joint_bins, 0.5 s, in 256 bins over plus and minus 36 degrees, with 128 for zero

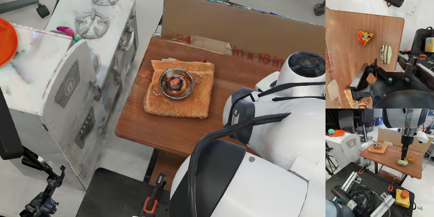R joints -21 15 10 -133 -18 147 -94, 511 -111 83, -2 -13 -99, -99 -14 4, 80. Camera 61 30 1044, 41 15 -90, 35 -94 0

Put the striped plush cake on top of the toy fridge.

129 141 123 131 122 138 133 229
